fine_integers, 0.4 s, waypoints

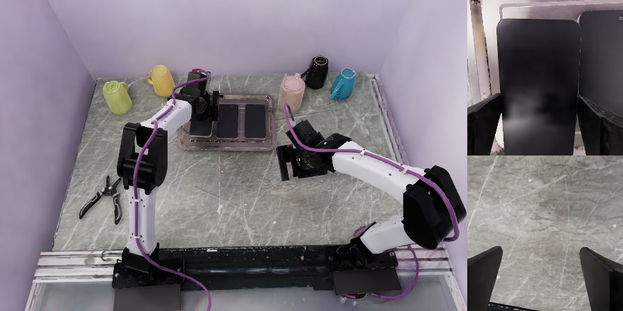R 247 -151 85, 40 10 -91, 13 -99 -6, 84. L 516 137 64, 63 -10 -77, -14 -99 1, 78. Camera -187 61 965, 51 -2 -86, -7 -100 -2
24710,-15104,8498,-29853,-1687,-6406,8410,51564,13703,6355,28952,-2048,10417,7786

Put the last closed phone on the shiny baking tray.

24711,-15103,8484,-29868,-1691,-6381,8528,53550,14419,5855,29048,-1410,10679,3638
